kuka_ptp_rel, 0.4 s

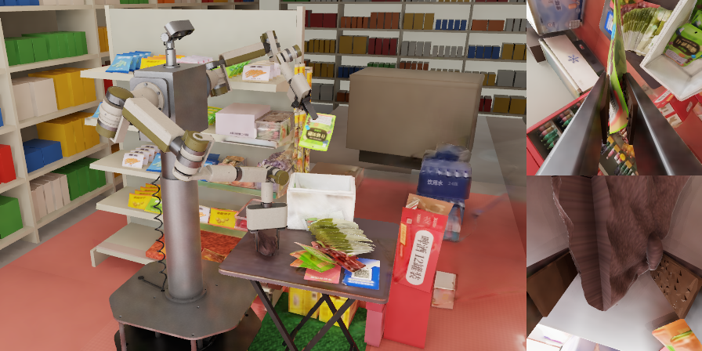R joints -26 74 -73 68 76 -62, 445 -140 30, 0 0 -100, 86 52 0, 70. L joints 162 -40 111 -81 -58 -107, 529 174 464, 61 -40 -69, -38 62 -69, 10. Camera 990 -1678 909, -32 88 -34, 94 34 0

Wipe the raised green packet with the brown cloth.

R: GRIP(20.5)
L: PTP_REL {A1 0.12, A2 0.23, A3 0.19, A4 0.07, A5 0.37, A6 13.28}
L: GRIP(4.9)
